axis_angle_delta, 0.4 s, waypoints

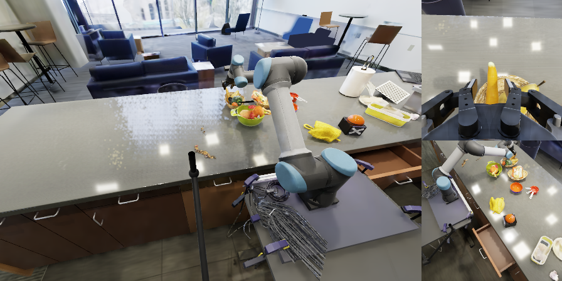R 918 109 118, 50 0 -87, 0 -100 0, 45. Camera -269 543 721, 71 -17 -68, -24 -97 0

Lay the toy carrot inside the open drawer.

position: 1.5 -0.4 -3.6; rotation: 0.43 0.15 -0.89 0.1; gripper: 4.5
